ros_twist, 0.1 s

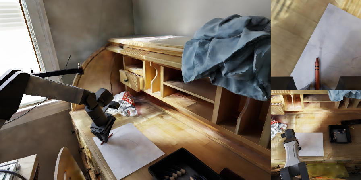R 472 139 16, 33 17 -93, 44 -90 -1, 25. Camera 292 -462 512, 48 78 -39, 83 -55 -7

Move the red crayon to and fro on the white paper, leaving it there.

twist: {linear: {x: -0.045, y: -0.018, z: 0.130}, angular: {x: 0.09, y: -0.25, z: 0.00}}
gripper: {position: 0.032}
